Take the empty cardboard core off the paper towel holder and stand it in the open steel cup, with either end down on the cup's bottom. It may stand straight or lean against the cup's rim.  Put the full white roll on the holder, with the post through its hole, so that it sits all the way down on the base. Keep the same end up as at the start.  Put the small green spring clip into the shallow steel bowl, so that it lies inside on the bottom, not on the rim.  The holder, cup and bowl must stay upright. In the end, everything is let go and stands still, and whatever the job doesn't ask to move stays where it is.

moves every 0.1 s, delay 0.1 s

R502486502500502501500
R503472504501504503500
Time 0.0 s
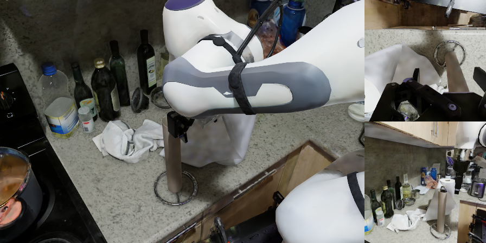C543 R510641390510599512421516440088e583546295

R509453509502507505500
R514438513502509506500
R522435521502511507500
R529438527502512508500
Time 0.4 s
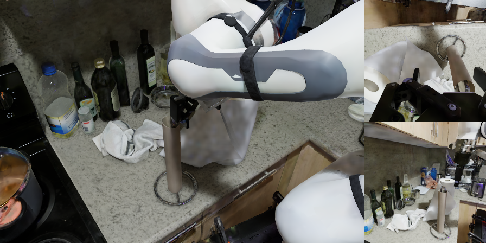C543 R512627394505599515416512447088e585548292

R536448534502512507500
R542457540502512507500
R544465542501511506500
R544470542501510505500
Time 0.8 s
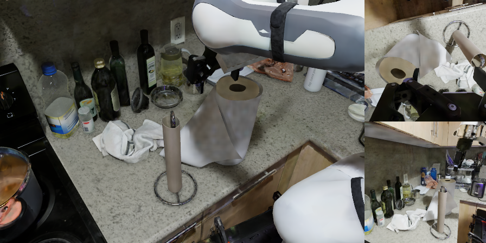C543 R521614403498598517410505457088e586550288

R538475538501509504500
R532478534501508503500
R524482529500506502500
R519485525500504501500
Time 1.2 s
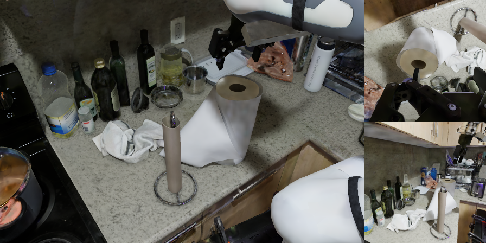C543 R532607413493598520406500467088e585550289

R512490519
R508494513
R505496510
R504496508
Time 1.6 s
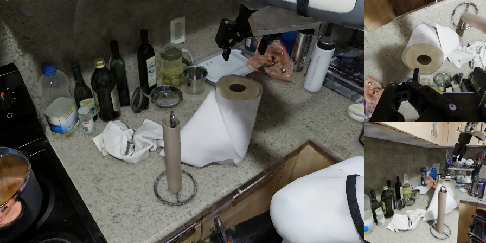C543 R535605416491598520405498470088e584549290

R504496507
R504496507
R504497506
R503498504
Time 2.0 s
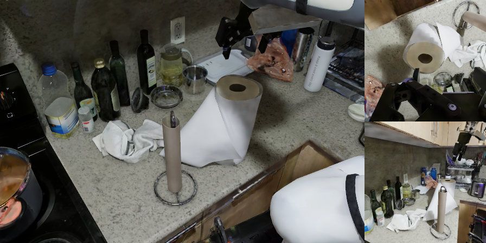C543 R536605418492598520405499470088e583548291

R502499502
hold
hold
R501500497
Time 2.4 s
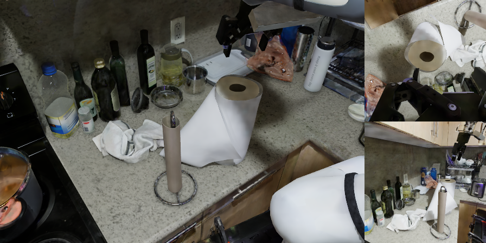C543 R536604419493598520405499470088e583547292

R501500497
R500500498
hold
hold
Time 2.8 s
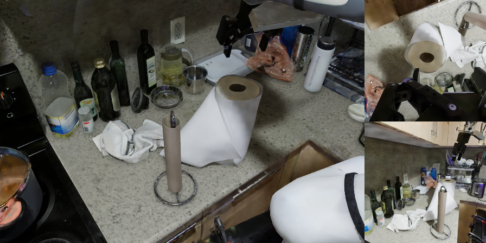C543 R536604418493598520405499470088e583548291

hold
R488502490504502501500
R476504481507503501500
R459511469512506502500
R447517460516508504500
R442525455518509505500
R445531454519510506500
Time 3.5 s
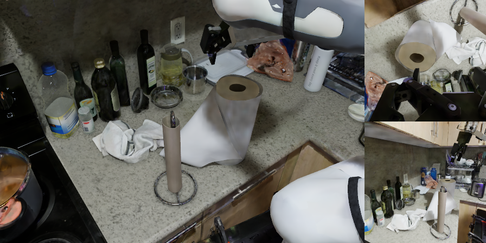C543 R525606411495596529404503473088e584551285

R449537456519510507500
R453541459519510507500
R458544464518510507500
R461545468517510507500
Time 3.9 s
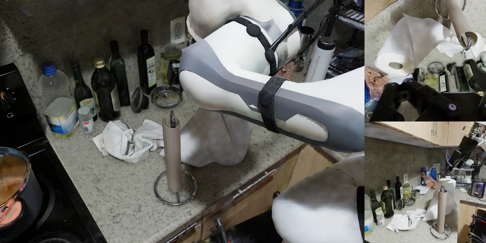C543 R508615398495589545402504481088e586560274

R468542474515509507500
R473538479513508507500
R480530486510507506500
R485524490508506506500
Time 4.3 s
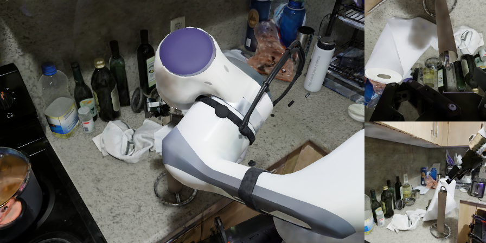C543 R497626389497581558401504489088e586566269

R491515495505504505500
R496510499503503505500
R499506501502502505500
R500505502501502505500
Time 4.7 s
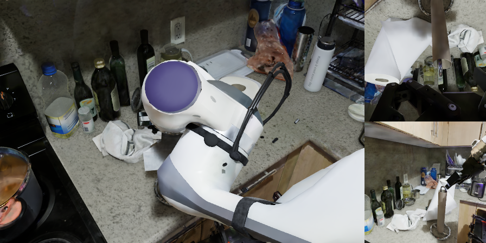C543 R494630386497578562400503491088e585567267

R500505502501502504500
R500505502501502504500
R501505502501502503500
R501503501
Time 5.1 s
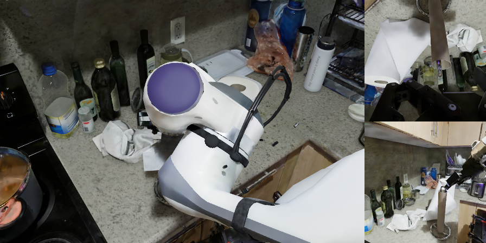C543 R494631386496578562400501492088e585567267

hold
hold
hold
hold
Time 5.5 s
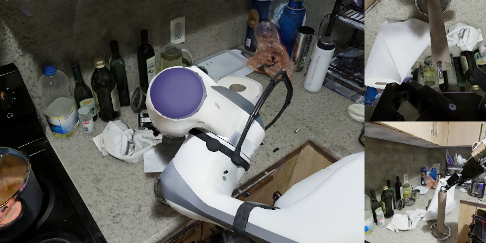C543 R494631386495577563400499493088e585568266

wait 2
R499513511
R498525521
R498541532
R496553538
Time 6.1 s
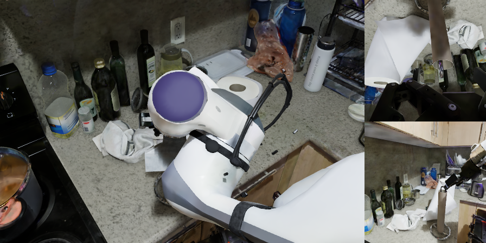C543 R494634390495576565400499493088e581567267

R494549531496500499500
R493541523495499499500
R491527512496499500500
R490517505497498500500
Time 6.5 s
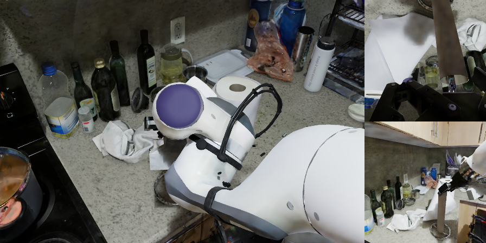C543 R495647401496576565400500494088e566559273

R490509500
R491505499
R493502499
R494502499
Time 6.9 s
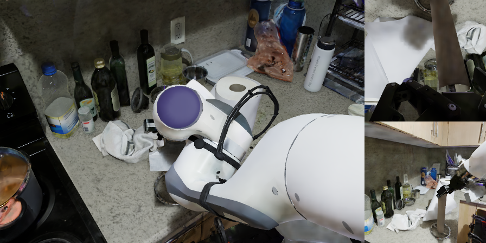C543 R495649401495577564400499494088e563556275

R494502500
R494502500
R494502500499500499460
R496502500498500500460
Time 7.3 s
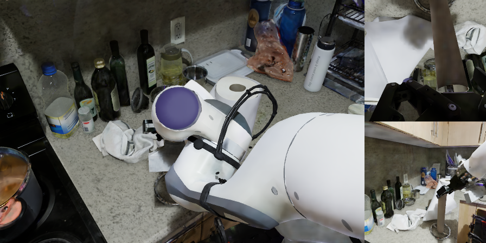C543 R494649401495577564400500493087e563556276

R498501500499500500460
R500501500499500500460
R501500500500500500460
R501499501500500500460
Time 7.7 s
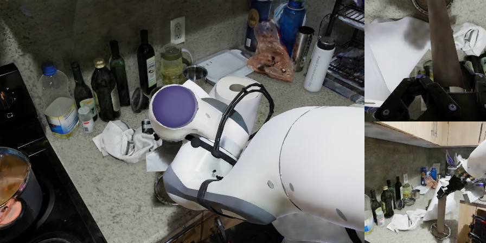C543 R493649401495577563400500493052e562555277

R501499501500500500460
R501499501500500500460
R501499500500500500460
hold
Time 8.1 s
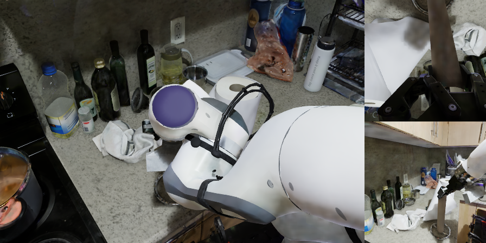C543 R493649401495578563400500493047e562555277

R502483500
R503468500
R504448498
R505434496
R504426494
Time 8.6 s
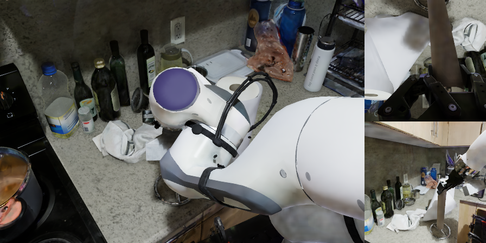C543 R493641402495578562400498494047e566556276

R504423493
R504424493
R503425492
R502427492
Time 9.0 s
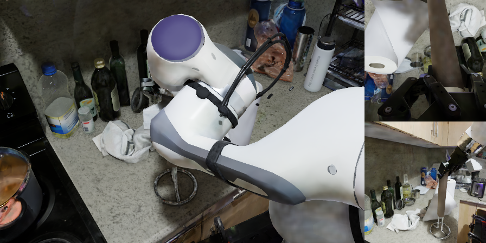C543 R494616403495577563400498495047e574560271

R501427492
R500428492
R500428493
R499428494499498498490
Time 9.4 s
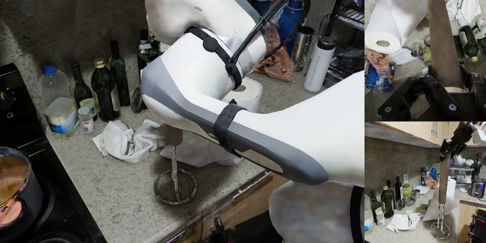C543 R495596402495577564400498494047e575561270

R498429494499498497490
R497430498498498497490
R495431502497498497490
R498454525498498498490
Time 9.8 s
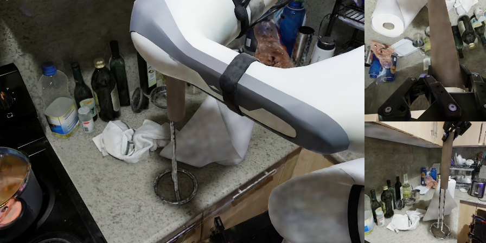C543 R496574402495576565400498495047e574560272

R501477547499497498490
R504503563499496498490
R503517571500496498490
R502526570501495499490
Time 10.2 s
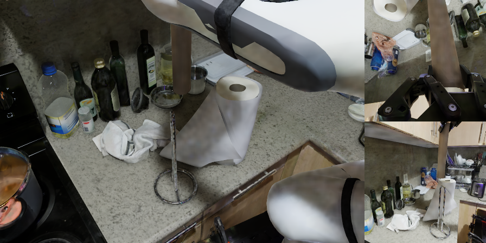C543 R500566416496575566400498496047e569553279

R502531567502495499490
R502535563503495499490
R502538560503495499490
R502540558503495499490
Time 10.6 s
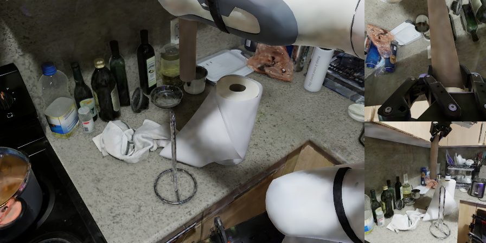C543 R504575439496573568400499495047e564546292

R502541558503494500490
R502542558504494500490
R501542559504495500490
R501543559504495500490
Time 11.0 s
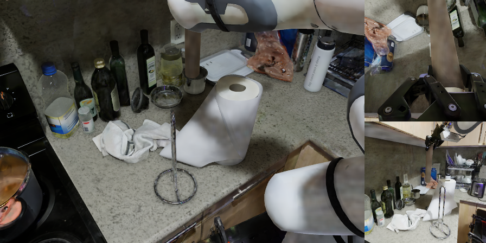C543 R508587458494571570400499493047e560541306

R499543559503495500490
R496542560503496501490
R494539562504496501490
R492538564504496502490
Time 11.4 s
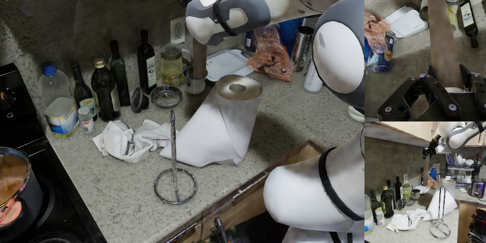C543 R514602477494569573400502491047e558538325

R491537566504496503490
R490536567504496504490
R489535567504496505490
R487530562503496505490
